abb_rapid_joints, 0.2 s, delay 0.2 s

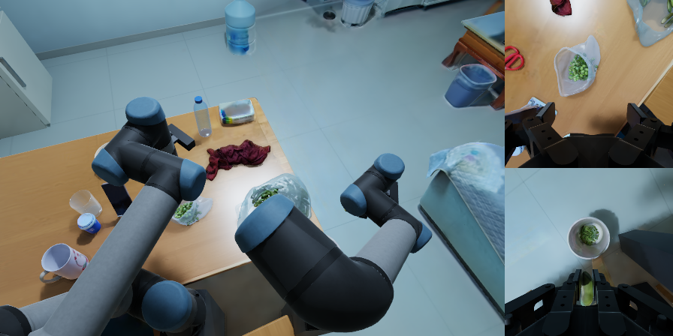R joints -232 -107 142 -124 -90 55, 286 -384 105, 0 0 -100, -95 30 0, 15. L joints -205 -116 116 -89 -89 18, 328 226 299, -2 2 -100, -68 -73 0, 85. Camera -116 11 1027, 55 -3 -84, -6 -100 0
T_ROB_R: MoveAbsJ [-232.4,-107.4,141.9,-124.4,-89.7,54.5], vmax, fine, tool0;
T_ROB_R: g_MoveTo 14.6;
T_ROB_L: MoveAbsJ [-205.1,-116.0,116.3,-88.6,-89.4,17.5], vmax, fine, tool0;
T_ROB_L: g_MoveTo 84.9;

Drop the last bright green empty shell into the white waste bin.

T_ROB_R: MoveAbsJ [-232.1,-107.5,141.4,-123.8,-90.1,54.4], vmax, fine, tool0;
T_ROB_R: g_MoveTo 44.6;
